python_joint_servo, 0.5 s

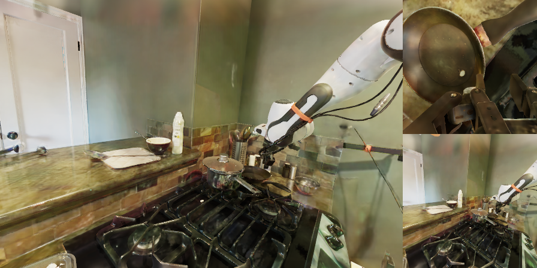R joints -17 6 -19 -131 -18 158 -56, 493 -361 143, 22 -31 -93, -54 75 -38, 31. Camera 205 491 439, 64 -75 -19, -75 -66 7
arm.servo_j([-0.289, 0.096, -0.330, -2.295, -0.307, 2.750, -0.973])
arm.gripper.move(0.031)

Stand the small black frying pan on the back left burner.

arm.servo_j([-0.330, 0.336, -0.283, -2.164, -0.161, 2.838, -1.069])
arm.gripper.move(0.032)
